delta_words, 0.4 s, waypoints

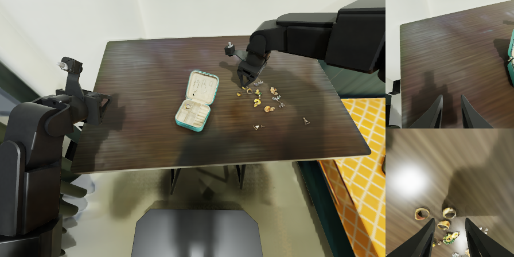R 199 452 465, 0 100 2, 58 -1 81, 40. L -236 360 303, 22 57 79, 96 0 -27, 24. Base. Camera 486, 0 86 50, 100 0 0

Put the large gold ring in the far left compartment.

R right 1 down 8 near 3 tipnear 1 open 1 L right 0 tipaway 0 open 1 B500500500
